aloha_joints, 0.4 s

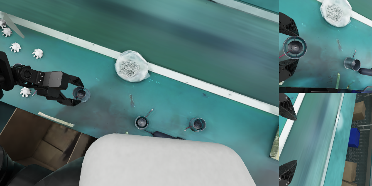R joints 3 -7 -48 -130 31 47 93, 381 -445 254, 77 31 -55, 38 -92 2, 92. L joints -63 108 -105 -135 26 15 -32, 206 301 110, 10 -47 -88, -97 -22 0, 51. Camera 161 40 880, 16 6 -98, 35 -94 0
[-1.098, 1.878, -1.829, -2.350, 0.447, 0.257, -0.557, 0.55, 0.044, -0.118, -0.835, -2.274, 0.546, 0.813, 1.627, 1.00]

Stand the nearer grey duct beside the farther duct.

[-1.135, 2.043, -1.932, -2.267, 0.784, 0.273, -0.308, 0.09, 0.044, -0.118, -0.835, -2.274, 0.546, 0.813, 1.627, 1.00]
